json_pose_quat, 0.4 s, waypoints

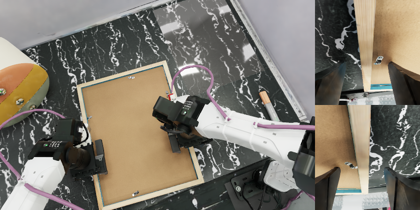R 182 -123 43, -5 -6 -100, -9 -99 7, 69. L 212 194 22, -5 -9 -99, -9 -99 9, 66. Camera 142 2 757, 27 -10 -96, -35 -94 0
{"right": {"position": [0.182, -0.123, 0.043], "rotation": [0.033, 0.998, -0.047, -0.025], "gripper": 0.069}, "left": {"position": [0.212, 0.194, 0.022], "rotation": [0.045, 0.998, -0.048, -0.024], "gripper": 0.066}}

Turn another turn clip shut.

{"right": {"position": [0.183, -0.123, 0.044], "rotation": [0.036, 0.998, -0.047, -0.025], "gripper": 0.033}, "left": {"position": [0.210, 0.195, 0.020], "rotation": [0.039, 0.998, -0.048, -0.024], "gripper": 0.033}}
